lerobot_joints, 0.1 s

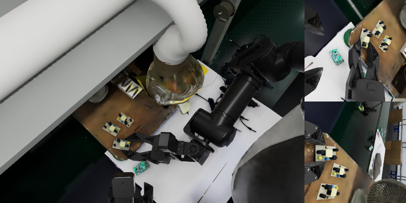R joints -44 -16 104 -99 -56 -3 -60, 368 172 95, 78 48 -40, 53 -85 1, 33. L joints 95 75 64 -148 65 38 5, 257 245 132, 37 -38 -85, -71 -71 1, 68. Camera 191 226 855, 27 -29 -92, -73 -69 0
{"right_j1.pos": -44.3, "right_j2.pos": -16.0, "right_j3.pos": 103.6, "right_j4.pos": -98.9, "right_j5.pos": -56.0, "right_j6.pos": -3.3, "right_j7.pos": -60.1, "right_grip.pos": 36, "left_j1.pos": 95.3, "left_j2.pos": 75.0, "left_j3.pos": 63.7, "left_j4.pos": -148.0, "left_j5.pos": 65.0, "left_j6.pos": 38.2, "left_j7.pos": 5.2, "left_grip.pos": 74}

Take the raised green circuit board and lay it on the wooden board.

{"right_j1.pos": -44.3, "right_j2.pos": -16.0, "right_j3.pos": 103.6, "right_j4.pos": -98.9, "right_j5.pos": -56.0, "right_j6.pos": -3.3, "right_j7.pos": -60.1, "right_grip.pos": 0, "left_j1.pos": 92.0, "left_j2.pos": 81.3, "left_j3.pos": 65.1, "left_j4.pos": -144.5, "left_j5.pos": 81.1, "left_j6.pos": 43.8, "left_j7.pos": 16.0, "left_grip.pos": 75}
